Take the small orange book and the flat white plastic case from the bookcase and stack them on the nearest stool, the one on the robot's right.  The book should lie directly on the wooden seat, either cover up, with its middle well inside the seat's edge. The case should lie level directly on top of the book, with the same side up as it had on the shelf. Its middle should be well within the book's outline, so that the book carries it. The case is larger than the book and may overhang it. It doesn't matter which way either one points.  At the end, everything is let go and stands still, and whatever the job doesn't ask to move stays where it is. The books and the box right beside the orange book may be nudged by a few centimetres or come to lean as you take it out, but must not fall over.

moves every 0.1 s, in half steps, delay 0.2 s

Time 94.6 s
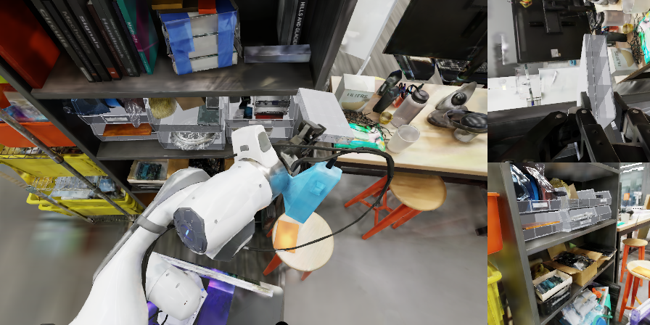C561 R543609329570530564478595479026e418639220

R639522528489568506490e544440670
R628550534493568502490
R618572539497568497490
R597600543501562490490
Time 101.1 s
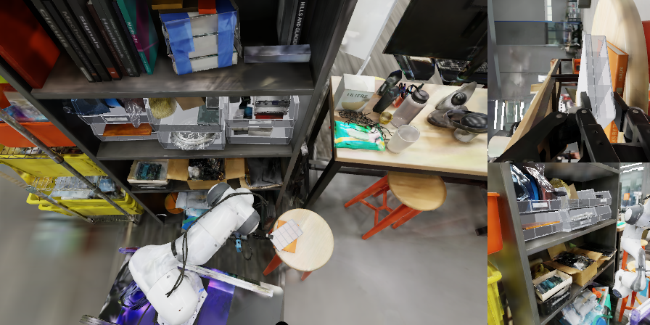C561 R538836323598500479500600500026e489719324

hold
hold
hold
hold
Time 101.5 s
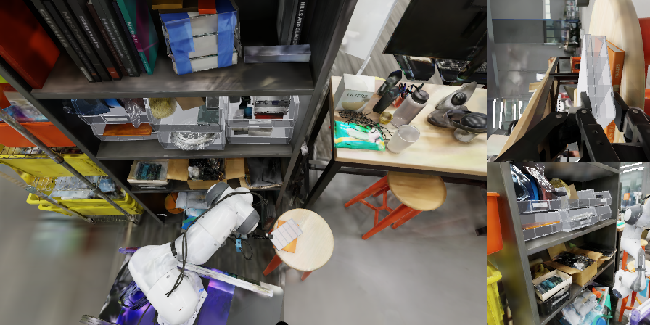C561 R537836323598500480500600500026e489719324

R501498499500500500516
R501498499500500500516
R501498499500500500516
R500500500500500500509
R477500503500496500500
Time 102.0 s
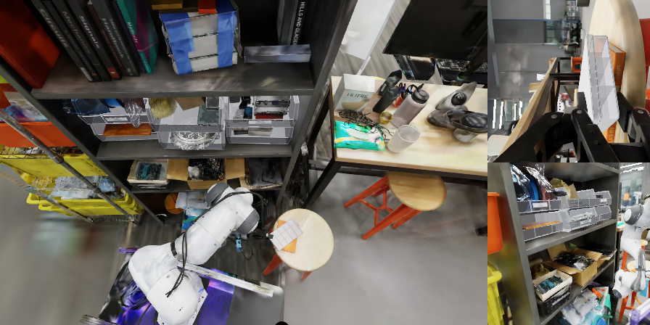C561 R538836323598500480500600500041e489719324

R458500504500494500500
R434500506500490500500e461500529
R417498503500488500500e454502533
R424468504500488500500
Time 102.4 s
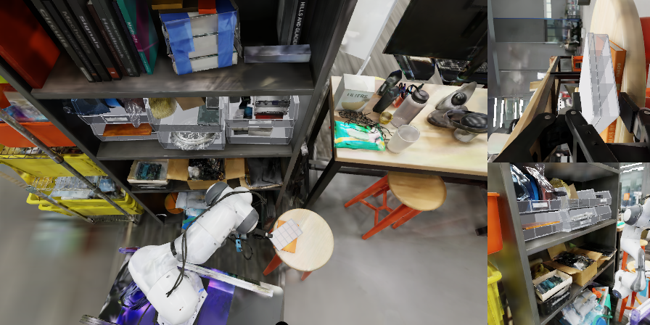C561 R535836324598500481500600500041e486719326

R439438503500490500500
R462412499501494501500
R480394498
R490402496e506394503
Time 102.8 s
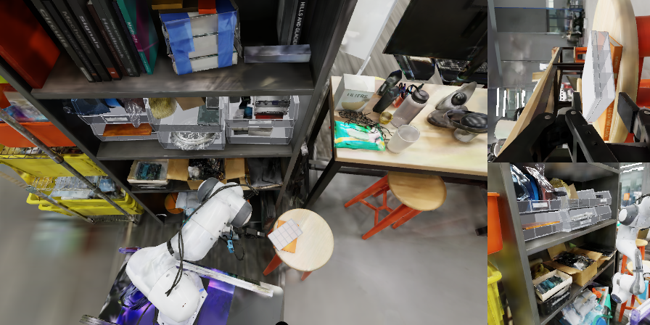C561 R525831325599498486502600499041e481715330

R493416493e504406499
R491446492
R489474492502498507500
R489494492502498507500
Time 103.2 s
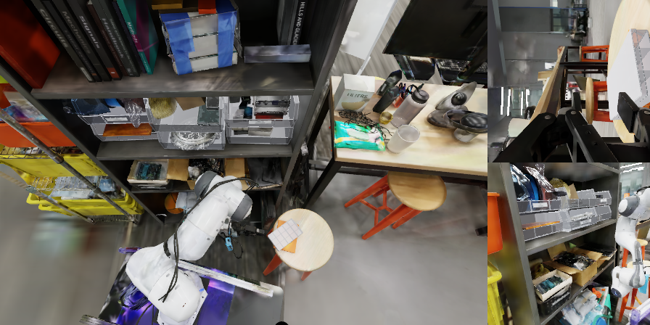C561 R525820325599497486503600499041e481706331

R489502492502500507500
R489506495502500507500
R490506496502500507500
R493504499502500507500
